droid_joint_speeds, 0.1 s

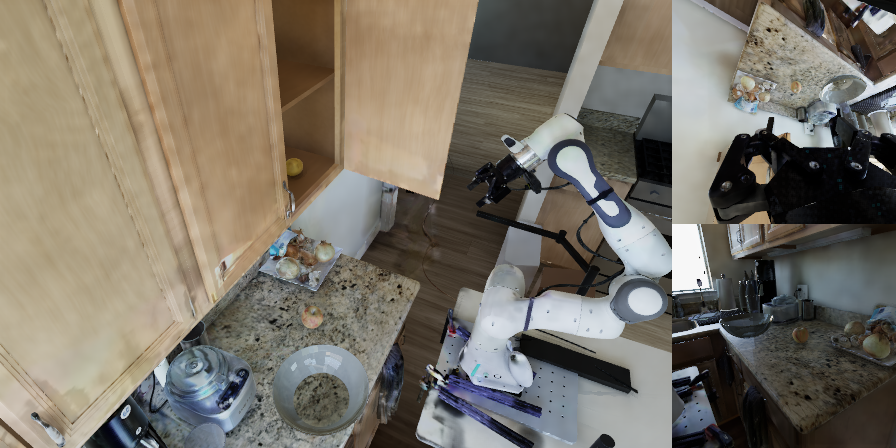R joints 0 -81 -37 -132 -7 88 -49, 168 -200 517, 59 32 -74, -48 88 -1, 87. Camera 114 932 1273, 33 -70 -64, -91 -42 0

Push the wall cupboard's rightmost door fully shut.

[0.86, 0.17, -0.37, 0.32, 0.03, 0.22, -0.18, 0.01]
